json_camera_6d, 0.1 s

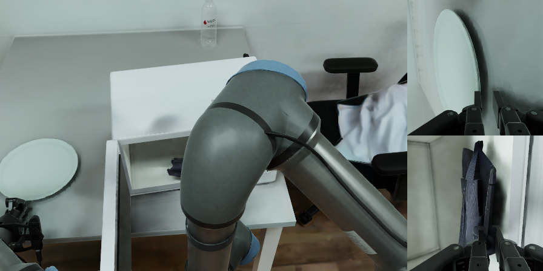R -39 112 1117, -15 -17 97, 10 98 18, 11. L -494 201 1098, -6 -28 96, 3 96 29, 15. Camera 961, 0 -69 -73
{"right": {"position": [-0.039, 0.112, 1.117], "rotation": [0.984, -0.126, 0.126, 0.102, 0.977, 0.185], "gripper": 0.011}, "left": {"position": [-0.494, 0.201, 1.098], "rotation": [0.998, -0.050, 0.046, 0.035, 0.957, 0.287], "gripper": 0.015}}

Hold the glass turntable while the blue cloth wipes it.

{"right": {"position": [-0.039, 0.112, 1.117], "rotation": [0.984, -0.126, 0.126, 0.102, 0.977, 0.185], "gripper": 0.000}, "left": {"position": [-0.497, 0.190, 1.112], "rotation": [0.998, -0.050, 0.046, 0.035, 0.957, 0.288], "gripper": 0.015}}
